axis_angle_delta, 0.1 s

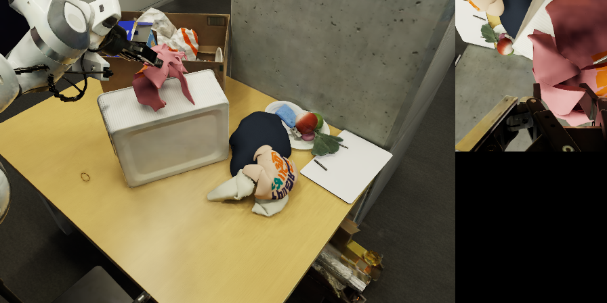R 697 446 431, 68 -15 -72, -5 97 -25, 46. Camera 223 -261 950, 51 47 -72, 68 -73 0

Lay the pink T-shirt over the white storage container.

position: -0.2 0.0 0.9; rotation: 0.49 -0.46 -0.74 0.7; gripper: 6.2
